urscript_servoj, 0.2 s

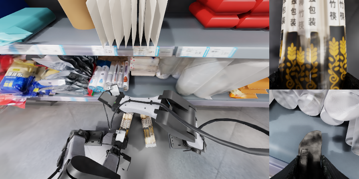R joints 68 130 91 -19 35 35, 289 143 209, 70 17 -70, 34 -93 11, 28. L joints -112 129 31 1 -35 -103, 18 104 40, 56 -12 -82, -21 -98 0, 68. Camera 36 5 740, 50 2 -87, 3 -100 0
servoj([1.1866, 2.2756, 1.5840, -0.3299, 0.6180, 0.6066]) # right
rq_move(178) # right
servoj([-1.9609, 2.2584, 0.5447, 0.0164, -0.6132, -1.7963]) # left
rq_move(70) # left

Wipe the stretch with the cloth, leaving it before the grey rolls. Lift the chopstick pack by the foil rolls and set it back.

servoj([1.1832, 2.3104, 1.6258, -0.2218, 0.5940, 0.6098]) # right
rq_move(255) # right
rq_move(180) # left
